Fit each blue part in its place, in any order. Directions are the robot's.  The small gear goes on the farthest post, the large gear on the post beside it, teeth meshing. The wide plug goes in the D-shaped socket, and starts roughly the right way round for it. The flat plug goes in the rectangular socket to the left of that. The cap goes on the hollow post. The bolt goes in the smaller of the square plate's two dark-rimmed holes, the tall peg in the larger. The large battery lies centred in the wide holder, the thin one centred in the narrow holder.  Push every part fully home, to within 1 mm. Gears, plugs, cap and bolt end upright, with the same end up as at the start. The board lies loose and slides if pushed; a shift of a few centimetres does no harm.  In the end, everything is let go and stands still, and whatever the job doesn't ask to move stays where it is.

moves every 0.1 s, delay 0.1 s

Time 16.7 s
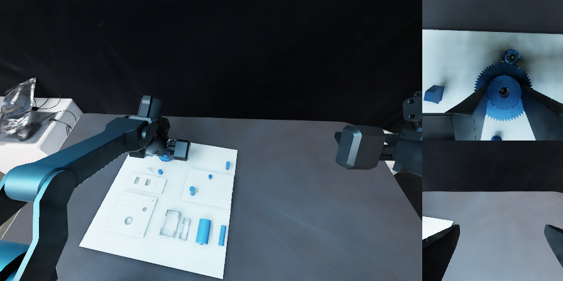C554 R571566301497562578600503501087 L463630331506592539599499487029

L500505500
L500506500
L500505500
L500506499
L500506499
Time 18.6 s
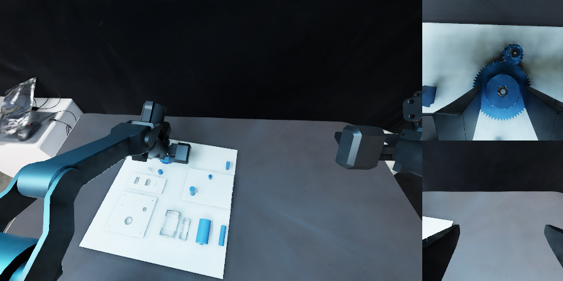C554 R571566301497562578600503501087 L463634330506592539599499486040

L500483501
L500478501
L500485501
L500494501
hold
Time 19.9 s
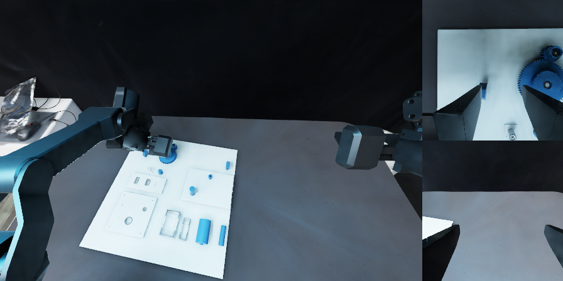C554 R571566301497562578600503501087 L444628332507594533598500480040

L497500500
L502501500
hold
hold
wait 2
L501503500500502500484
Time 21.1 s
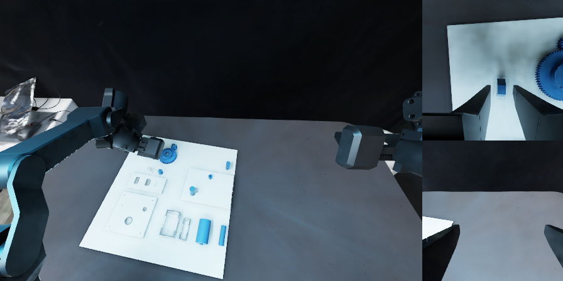C554 R571566301497562578600503501087 L444630332509594532597499476022

L500504501
L500505500
L500504500
L500504501
L500502500
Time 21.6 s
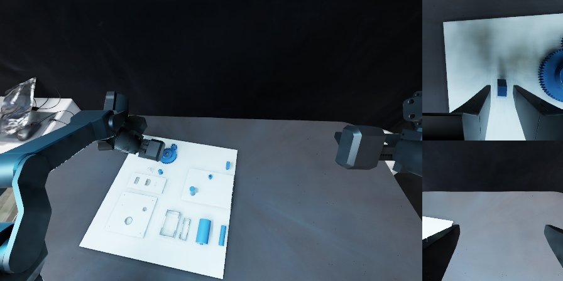C554 R571566301497562578600503501087 L444633332509594532597499476022

L500502501
L500504500
L500502500
L499501500500500500478
L499500501500500500478
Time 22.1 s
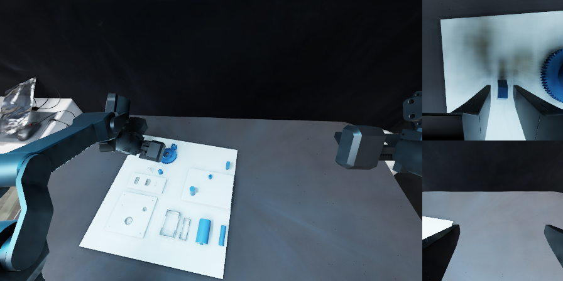C554 R571566301497562578600503501087 L444634332509594532597499476010

L500500501500500500491
L499499501501500501494
L500500500500500500494
L500500500500500500494
hold
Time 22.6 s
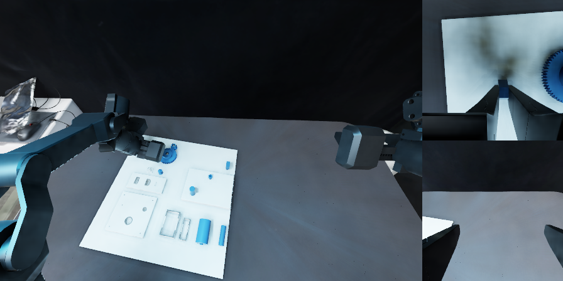C554 R571566301497562578600503501087 L444634332509594532597499476007

hold
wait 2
L500497500
L500494499
L500490500
L500488501
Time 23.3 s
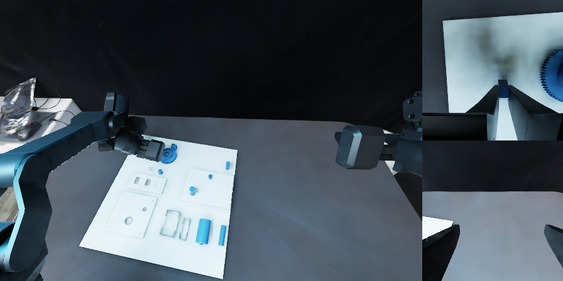C554 R571566301497562578600503501087 L444632332509594532597499476007

L500492501
L500496501
hold
hold
L499500493499499499494
L496499475497498496494
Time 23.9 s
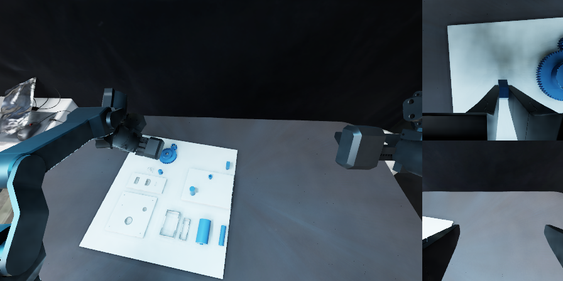C554 R571566301497562578600503501087 L444630331509594532597499476007

L494501453494496492494
L495501442493496490494
L498502444493495491494
L500502461495497494494
L501501483498499497494
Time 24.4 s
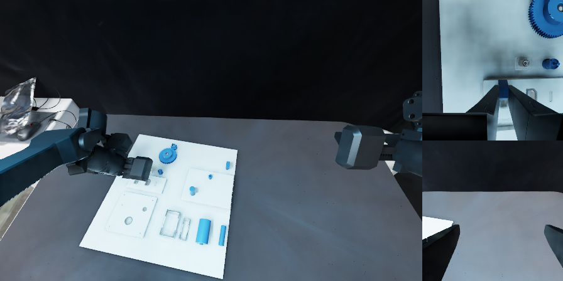C554 R571566301497562578600503501087 L441630308519595523597484484007

L500500496
hold
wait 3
L500501500
L500503500
L500504500
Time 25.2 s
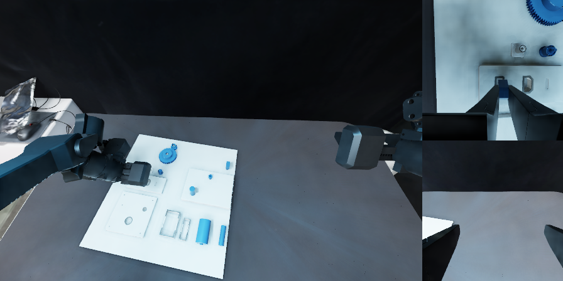C554 R571566301497562578600503501087 L442630307520595523597483484007

L500504500
L500505499
L500504499
L499503500501500501494
L499502502502500502494
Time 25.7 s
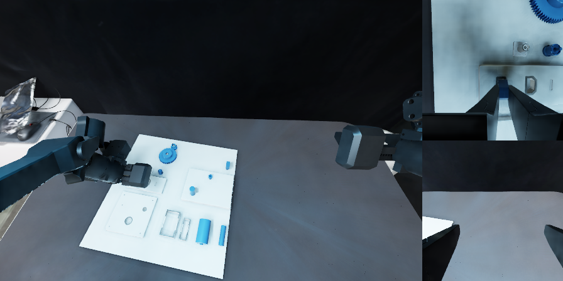C554 R571566301497562578600503501087 L442632306520595524597483484007

L499503500505500507494
L501502499507500511494
L502502499507500512494
L501503499504500506494
L500503500
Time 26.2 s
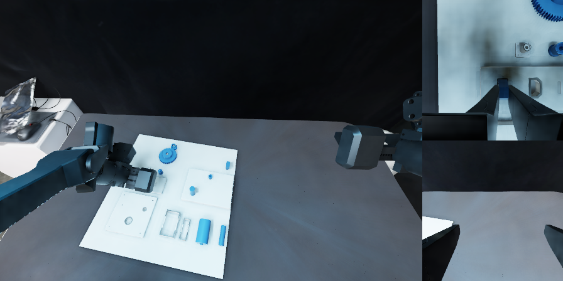C554 R571566301497562578600503501087 L442633306507594532598499482007

L500504499
L500505499
L501504499
L500502500
L500502499
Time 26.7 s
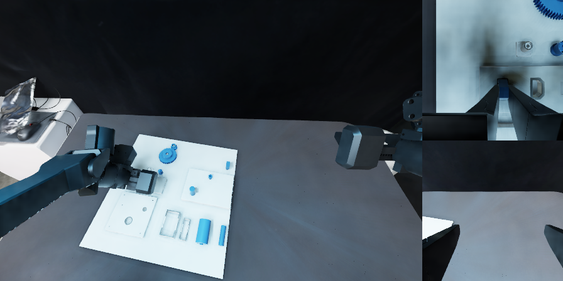C554 R571566301497562578600503501087 L442634306508594533598498482007

L500502499
L500502499
L500502499
L500502499
hold
L500502499
L501502499499500500514
L500501500499500500514
L500500500500500500513
L500499500
L500494500
